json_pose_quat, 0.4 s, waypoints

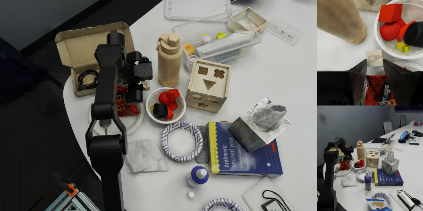R 418 316 100, 40 -18 -90, -71 -68 -18, 29. Camera 156 3 761, 32 29 -90, 66 -75 0
{"arm": {"position": [0.418, 0.316, 0.100], "rotation": [0.001, 0.889, -0.400, 0.223], "gripper": 0.029}}

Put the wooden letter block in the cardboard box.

{"arm": {"position": [0.438, 0.364, 0.106], "rotation": [-0.055, 0.951, -0.180, 0.245], "gripper": 0.023}}
